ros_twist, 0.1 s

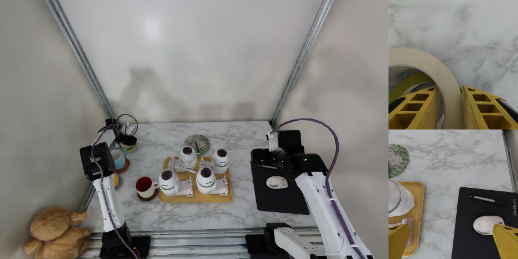R 281 -302 257, 65 1 -76, 1 -100 0, 89. L 566 410 44, 51 -28 -81, -44 -90 3, 22. Camera -116 -2 841, 69 1 -72, -1 -100 -2

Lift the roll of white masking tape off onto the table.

right_twist: {linear: {x: -0.008, y: -0.034, z: -0.071}, angular: {x: 0.08, y: 0.09, z: -0.44}}
right_gripper: {position: 0.088}
left_twist: {linear: {x: 0.005, y: -0.014, z: 0.125}, angular: {x: 0.01, y: -0.03, z: 0.00}}
left_gripper: {position: 0.000}
